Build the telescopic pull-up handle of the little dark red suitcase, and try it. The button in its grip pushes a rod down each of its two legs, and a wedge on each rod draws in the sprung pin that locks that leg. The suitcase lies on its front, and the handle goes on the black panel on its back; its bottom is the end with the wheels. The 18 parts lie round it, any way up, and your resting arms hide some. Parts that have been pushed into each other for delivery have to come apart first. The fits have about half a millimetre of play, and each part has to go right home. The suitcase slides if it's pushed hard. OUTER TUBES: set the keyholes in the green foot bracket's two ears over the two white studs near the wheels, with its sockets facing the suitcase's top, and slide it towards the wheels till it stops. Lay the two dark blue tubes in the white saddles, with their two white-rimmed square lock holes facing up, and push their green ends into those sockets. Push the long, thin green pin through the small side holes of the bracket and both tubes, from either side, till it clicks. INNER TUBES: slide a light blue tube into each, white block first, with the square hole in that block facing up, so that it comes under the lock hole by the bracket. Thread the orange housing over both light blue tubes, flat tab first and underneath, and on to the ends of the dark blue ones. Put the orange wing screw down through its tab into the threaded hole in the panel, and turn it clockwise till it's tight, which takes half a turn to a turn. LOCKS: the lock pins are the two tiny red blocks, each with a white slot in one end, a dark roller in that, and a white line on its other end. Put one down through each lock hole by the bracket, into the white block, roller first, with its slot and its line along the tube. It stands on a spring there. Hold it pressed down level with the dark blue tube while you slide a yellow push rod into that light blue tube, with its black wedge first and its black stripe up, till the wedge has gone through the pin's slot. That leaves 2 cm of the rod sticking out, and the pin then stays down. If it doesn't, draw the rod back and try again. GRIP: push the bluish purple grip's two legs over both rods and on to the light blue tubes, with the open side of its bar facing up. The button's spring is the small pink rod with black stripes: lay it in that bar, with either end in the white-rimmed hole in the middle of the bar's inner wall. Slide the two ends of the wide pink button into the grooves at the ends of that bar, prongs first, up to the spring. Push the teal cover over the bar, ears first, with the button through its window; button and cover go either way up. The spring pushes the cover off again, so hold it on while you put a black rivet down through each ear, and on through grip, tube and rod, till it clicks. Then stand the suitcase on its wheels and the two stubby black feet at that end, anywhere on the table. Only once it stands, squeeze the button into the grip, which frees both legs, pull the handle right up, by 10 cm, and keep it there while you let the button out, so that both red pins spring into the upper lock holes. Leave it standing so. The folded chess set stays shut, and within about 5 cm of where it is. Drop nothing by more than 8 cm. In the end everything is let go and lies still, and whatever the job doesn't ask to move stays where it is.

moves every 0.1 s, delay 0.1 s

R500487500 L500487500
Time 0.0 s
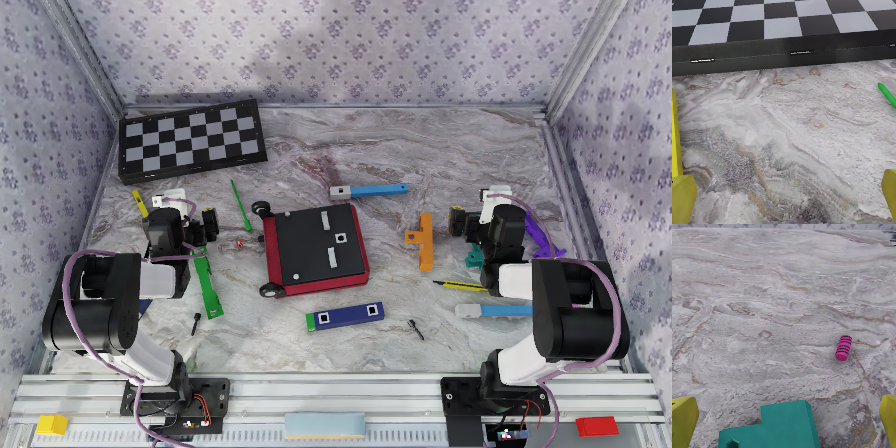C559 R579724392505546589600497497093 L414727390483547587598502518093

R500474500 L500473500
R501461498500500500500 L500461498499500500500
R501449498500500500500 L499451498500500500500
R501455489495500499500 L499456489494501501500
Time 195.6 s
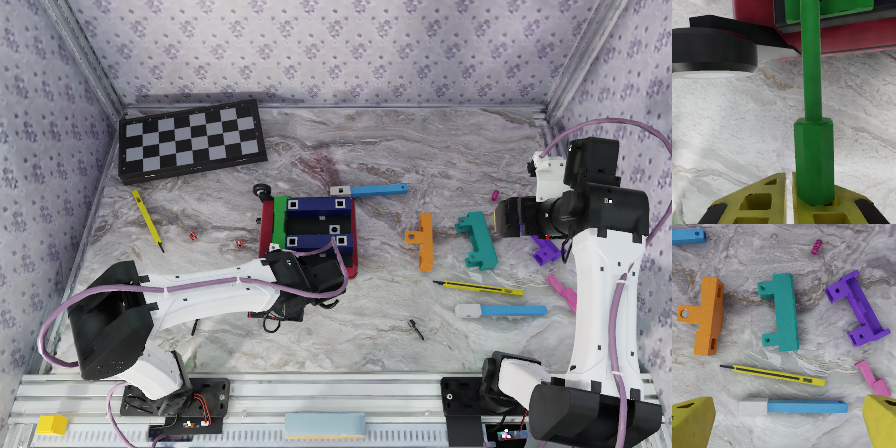C559 R582679357498588547600500503076 L466724337472590532595530501000

L510497536506499497500
L511498536506500496500
L510498529504501498500
L510498526502502498500
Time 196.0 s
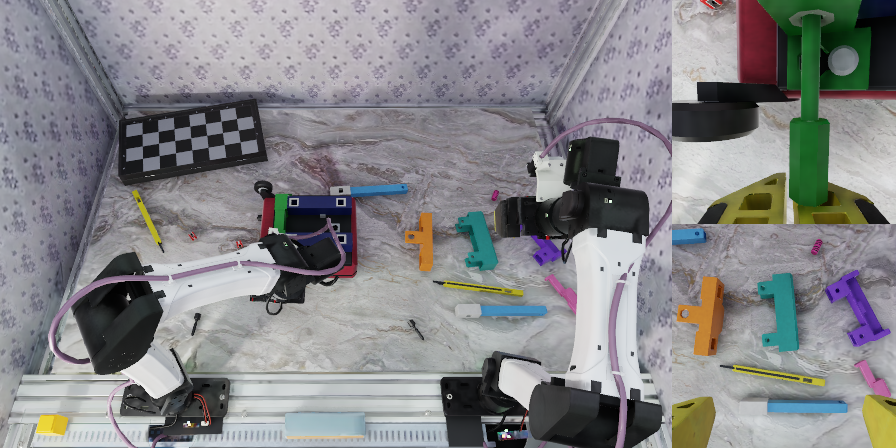C559 R582679357498588547600500503076 L466724346473590534596527505000

L509498525502502499500
L509497522503502498500
L509496519504502498500
L508497515504501499500
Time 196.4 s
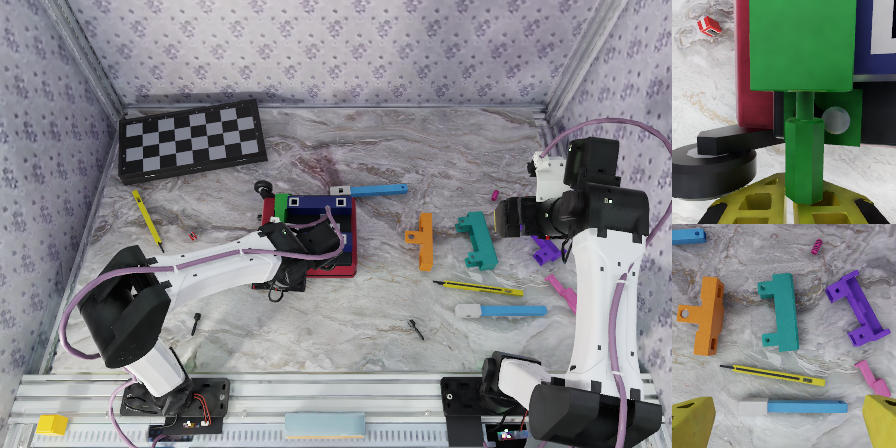C559 R582679357498588547600500503076 L467724352474590535596527504000

L507497512503500499500
L507498507
L507499506
L507499506
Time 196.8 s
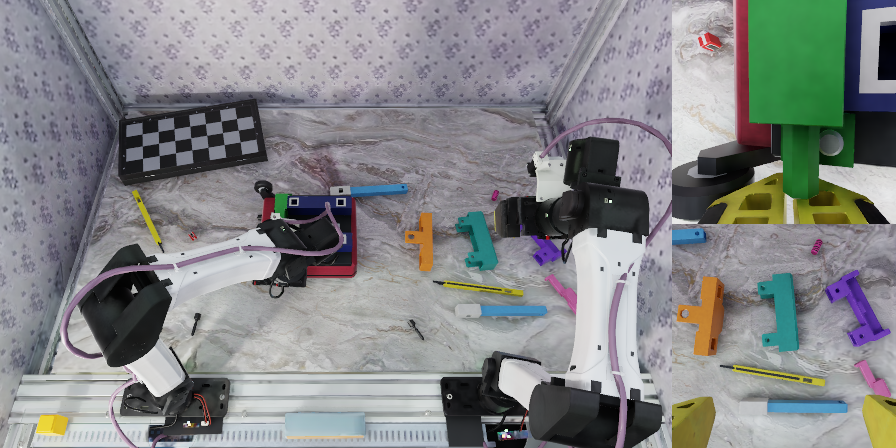C559 R582679357498588547600500503076 L467723353474589537596526505000

L507499506
L506499505
L506499505
L506498505502500498500
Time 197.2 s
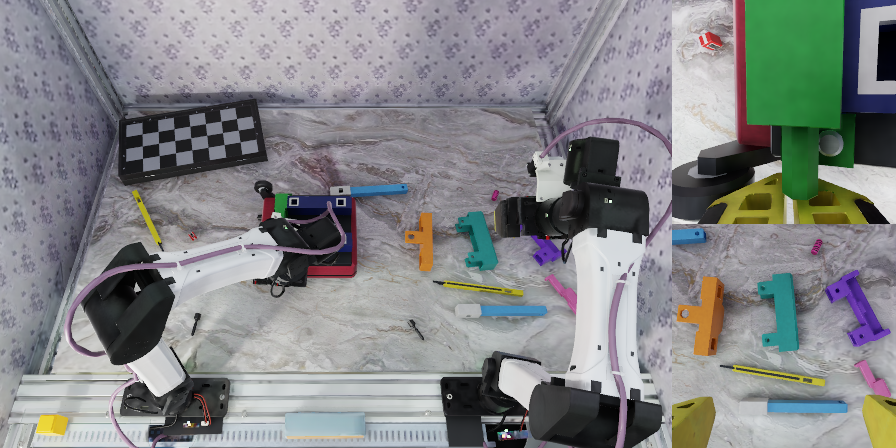C559 R582679357498588547600500503076 L467723353472589536596528504000

L506498505503500498500
L505499505503500498500
L505498505503500498500
L505499504503500498500
L505499504503500498500
L505499504503500498500
L505499505503500498500
R492508511498493497473 L503496496501500499500
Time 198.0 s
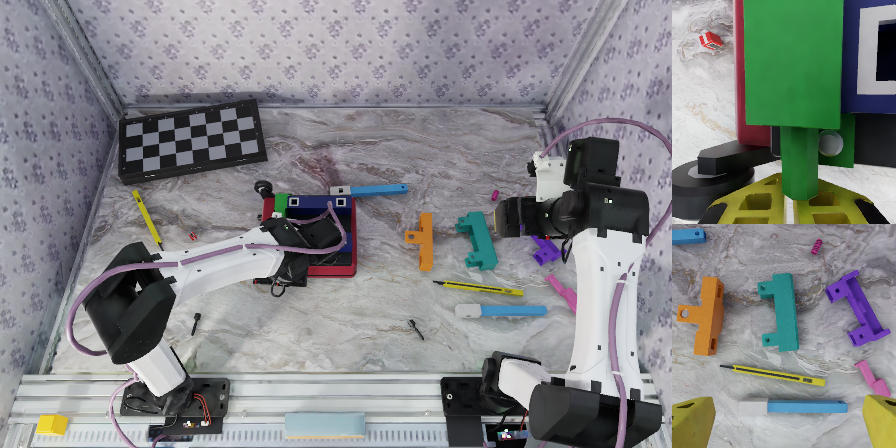C559 R582679357498588547600500503076 L467723353472589535596528504000

R483516522495485495473 L501493487500500500500
R472527538492474492486 L499478485500499498500
R466532549492467490500 L496464482499497496500
R463532557494461490500 L483446486499493488500
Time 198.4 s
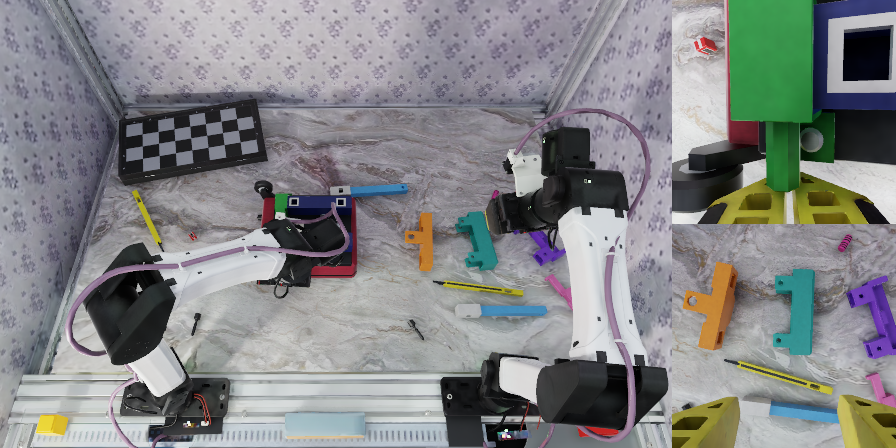C559 R574688365493594534597498525050 L470720354476589539597525505000

R460527562497458491500 L471434490500490481500
R457523564501456495500 L451432492500490481500
R453523563502454498500 L438440488497494484500
R449525559502454502500 L432456481494500491500
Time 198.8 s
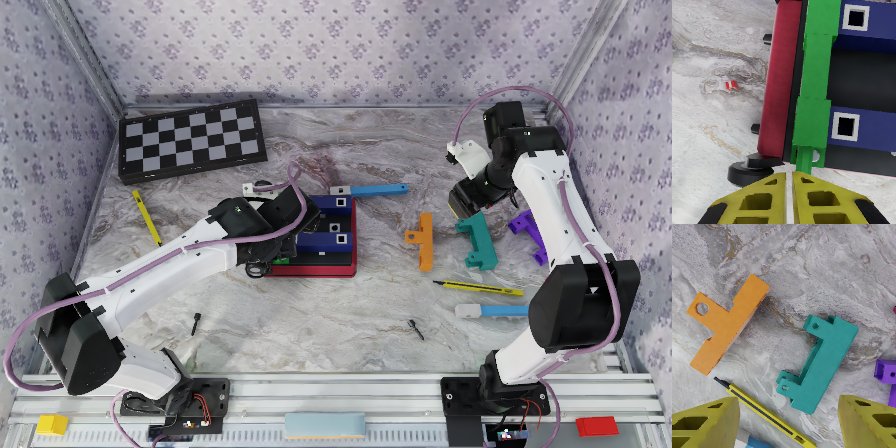C559 R562700384488597522578495562050 L461695360492585552598497520000

R444526556502453506500 L432467477492506496500
R438527550503453510500 L437479472491511500500
R434527546503454513500 L445485470490514501500
R431527538503456516500 L454493467489517502500
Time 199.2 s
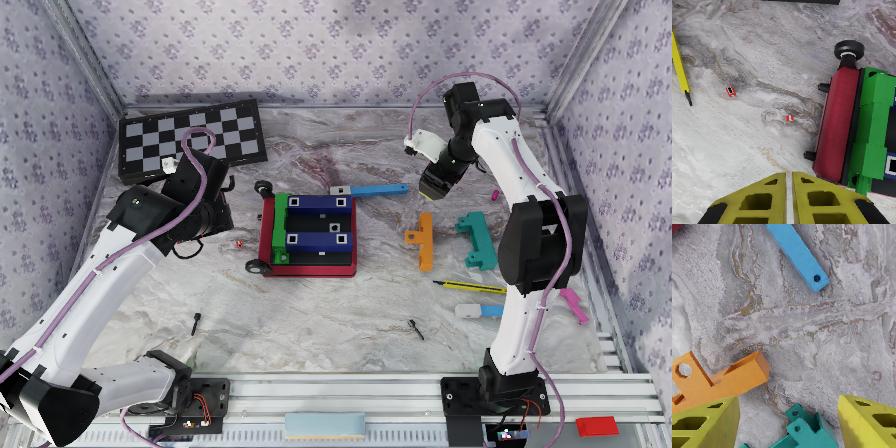C559 R548710400478596514549498587050 L439682362491583555596493526000

R430526532502457518500 L461496467489519502500
R437523520501463518500 L469501467488520501500
R443520510499468517500 L476503468489521500500
R454517497497475515500 L486506469489521499500
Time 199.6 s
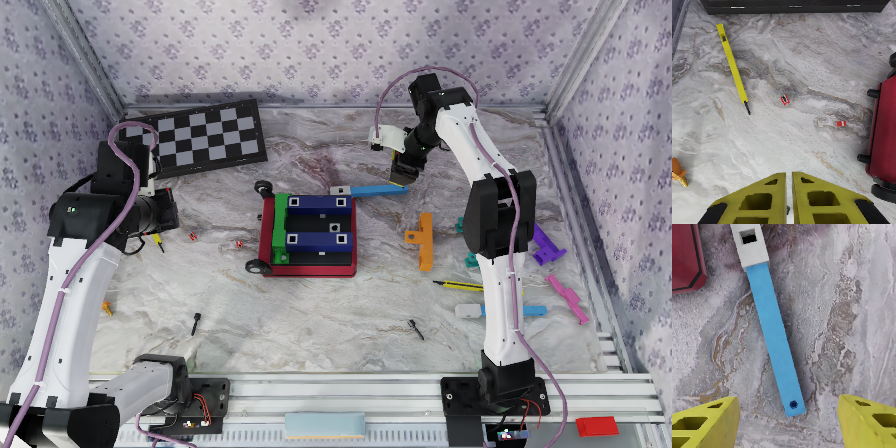C559 R528721416459591507509496600050 L417677359487584553597501523000

R461515492496479513500 L495507471490521497500
R471517487495486510500 L504507474491519496500
R478519487495491507500 L509508478492517494500
R484514488495495506500 L515509480493514493500
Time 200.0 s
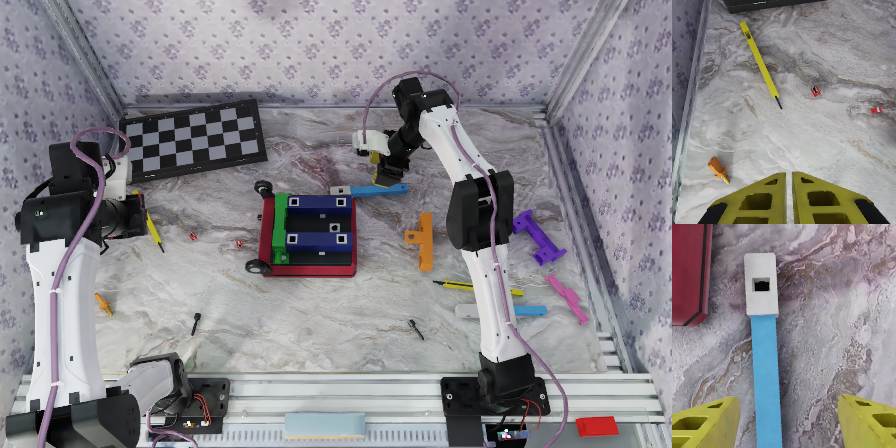C559 R520725416453588501495496600050 L409677356487585551599506515000

R488511490495496505500 L519509482493512492500
R489505493497497505500 L521509483494510491500
R490505494497497504500 L521509483494508491500
R491505493496498504500 L520509483494507490500
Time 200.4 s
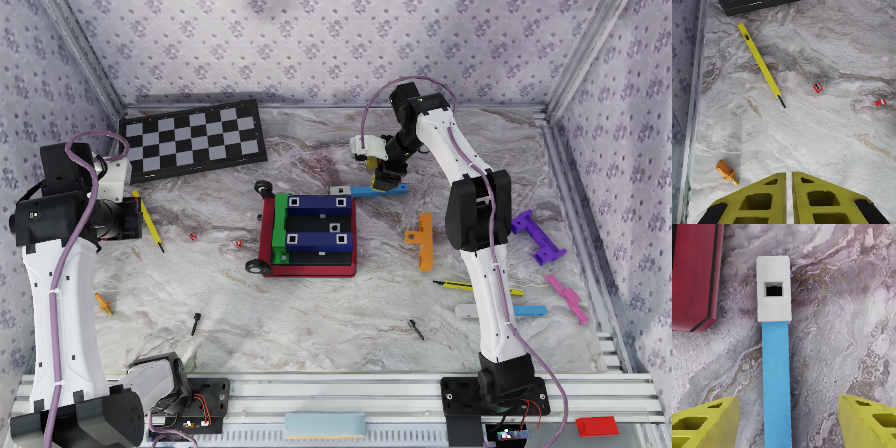C559 R519727415452588499493497600050 L409677356488585551599508510000

R491505493496498504500 L520509483494506490500
R492505493496498503500 L518508484494505491500
R494505495497498502500 L516506486495504493500
R497504497 L512505489497503494500
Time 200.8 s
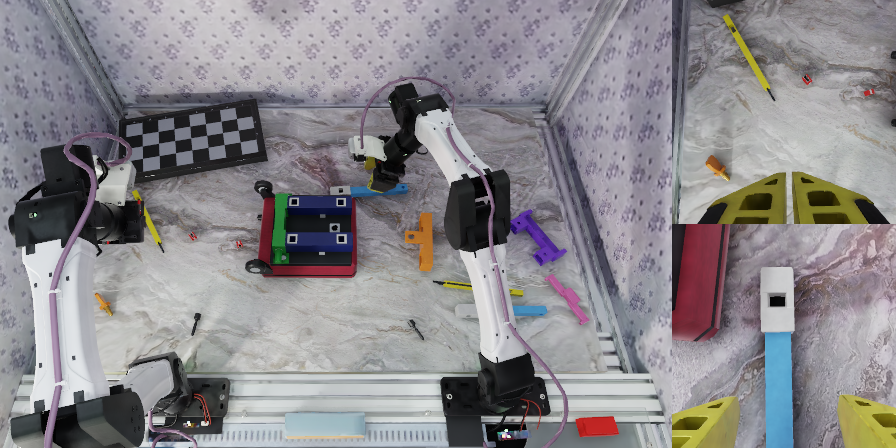C559 R517727414449586497491498600050 L411678354494587549600504506000

L508503493498502496500
R501497500 L504503497
R501496500 L501503499
R501497500 L499503501
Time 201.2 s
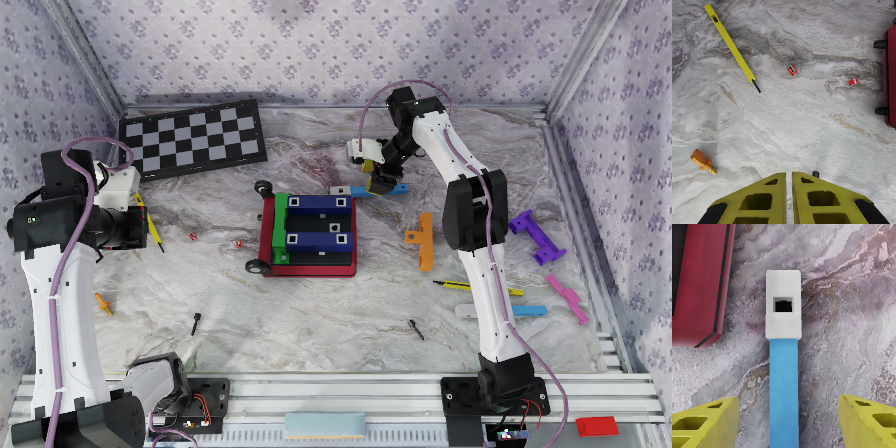C559 R516729413448586495490499600050 L414679351499588547600500503000

R501497500 L499502501
R501497500 L498502501
R501497500 L498502501
R501497500 L499502501
R501497500 L499502501
R501497500 L499502501
R501497500 L499502501
R501498500 L499502501
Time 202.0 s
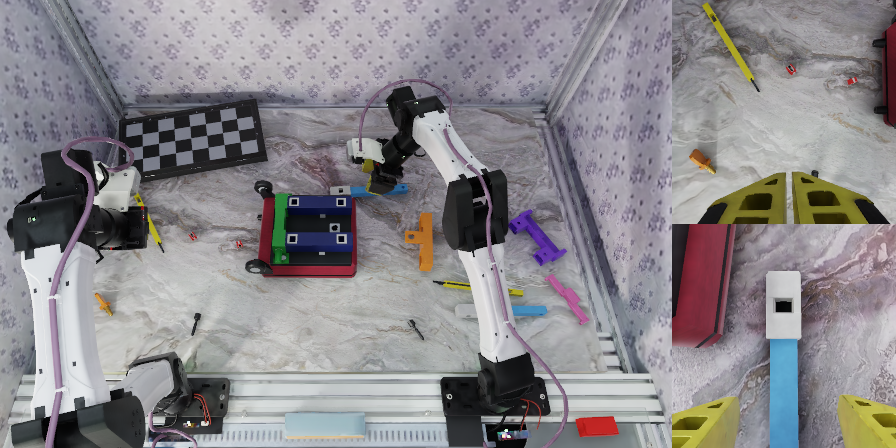C559 R516729413448586495490499600050 L414679351499588547600499503000

hold
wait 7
R497510500
R493520499
R491526499
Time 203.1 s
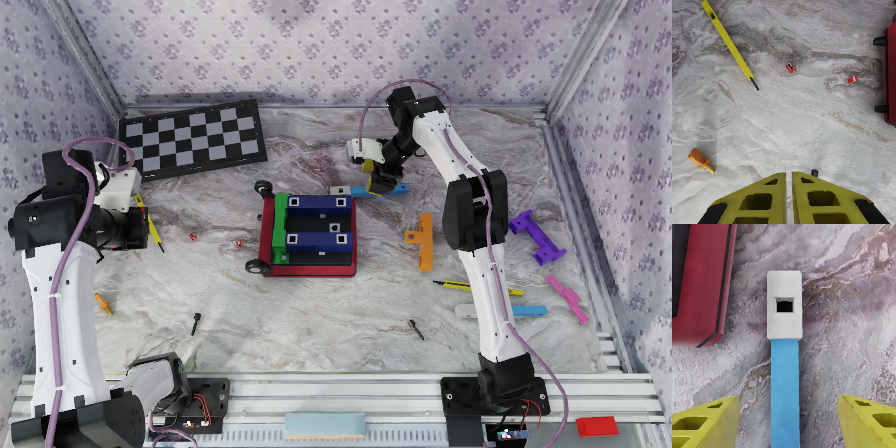C559 R516729413449586495490500600050 L414679351499589546600499503000

R489525500
R488520503
R489521504
R492517503
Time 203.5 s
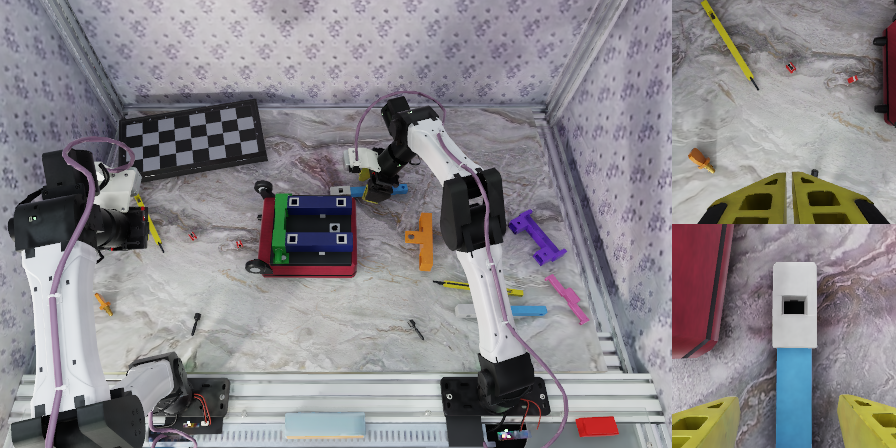C559 R514736412449586494489500599050 L414679351499589546600499503000

R495513503
R496511501
R497511500
R497511500
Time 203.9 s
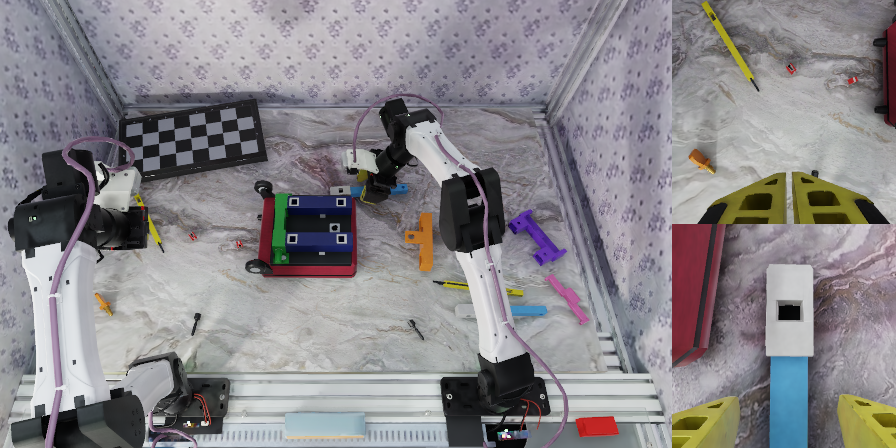C559 R513737413448585495489499599050 L414679352499588547600499503000

R497511499
R498509499
R499508499
R500505500
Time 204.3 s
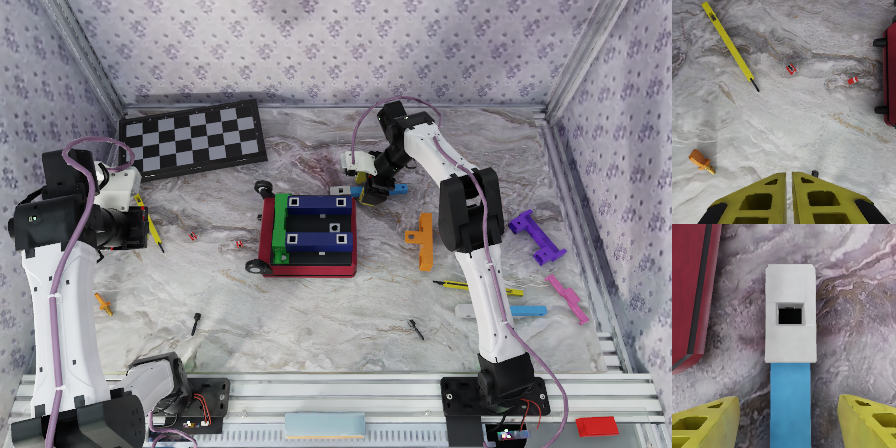C559 R513738412448585495490500599050 L414679352499588547600499503000

R501503501
R501502500
R501502500
R501502499
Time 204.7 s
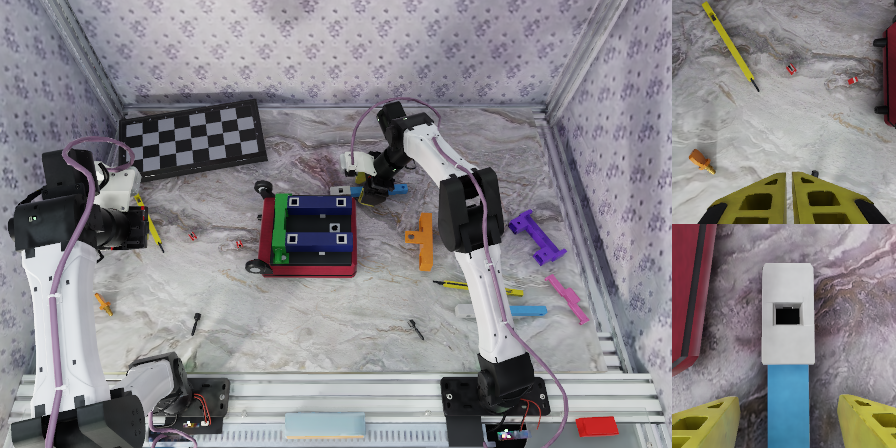C559 R513739413449586496490499600050 L414679352499588547600499503000

R501502499
R501502500
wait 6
R500500501500500500460
R500498501500500500460
R500497502500500500478
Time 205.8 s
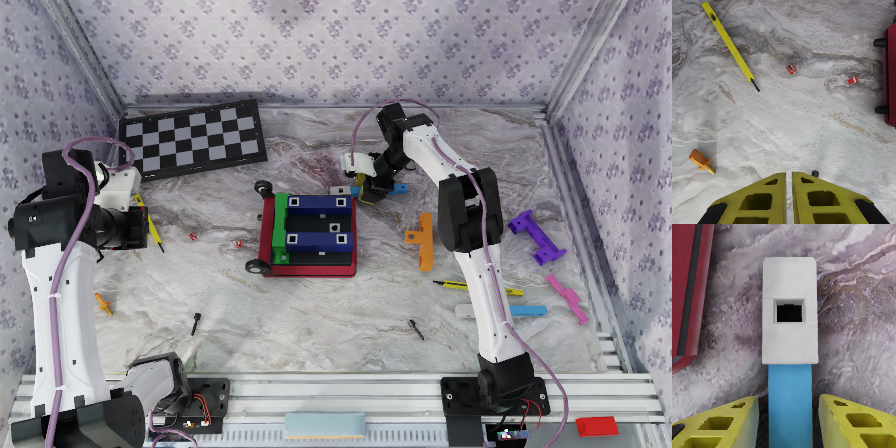C559 R513740412449586495490500600019 L414679352499588547600499503000

R500497501500500500490
R500498499500500500490
R501498497499500500490
R501498497
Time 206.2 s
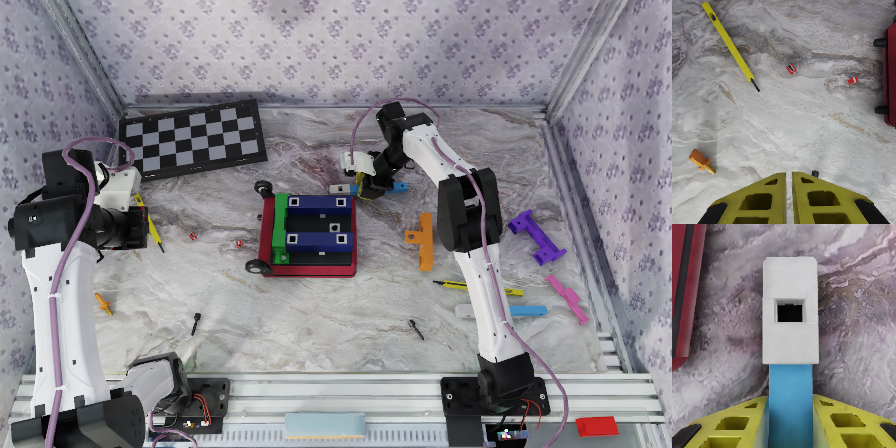C559 R512740413449586496491499600019 L414679352499588547600499503000

R501499497
R500498498
R500498498
R500498499
hold
